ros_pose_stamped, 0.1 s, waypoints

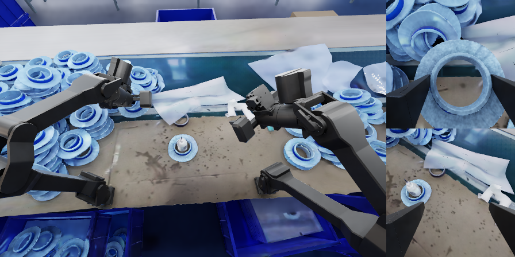R 187 -200 240, 55 43 -72, 61 -79 0, 85. L 337 201 151, 51 1 -86, -2 -100 -2, 74. Camera -98 -23 668, 50 -3 -87, -6 -100 0
right_pose: {position: {x: 0.1873, y: -0.1999, z: 0.2400}, orientation: {x: -0.877, y: -0.301, z: -0.354, w: 0.121}}
right_gripper: {position: 0.0850}
left_pose: {position: {x: 0.3369, y: 0.2007, z: 0.1514}, orientation: {x: -0.964, y: 0.010, z: -0.264, w: 0.007}}
left_gripper: {position: 0.0737}

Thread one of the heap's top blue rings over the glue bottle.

right_pose: {position: {x: 0.1875, y: -0.1996, z: 0.2402}, orientation: {x: -0.877, y: -0.301, z: -0.354, w: 0.121}}
right_gripper: {position: 0.0856}
left_pose: {position: {x: 0.2055, y: 0.0164, z: 0.1461}, orientation: {x: -0.858, y: 0.432, z: -0.250, w: -0.122}}
left_gripper: {position: 0.0620}
